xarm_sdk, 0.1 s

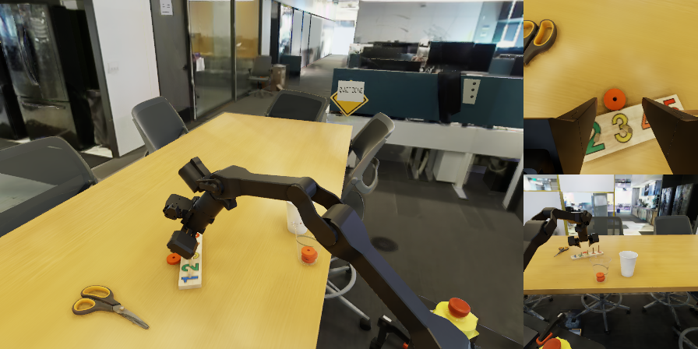R 610 104 63, 52 30 -80, 58 -81 7, 53. Camera 35 457 559, 59 -69 -42, -75 -66 3
arm.set_servo_cartesian([609.7, 103.6, 63.2, 174.8, -36.4, 38.8])
arm.set_gripper_position(520)

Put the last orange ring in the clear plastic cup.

arm.set_servo_cartesian([610.2, 104.4, 58.6, 174.9, -36.3, 38.7])
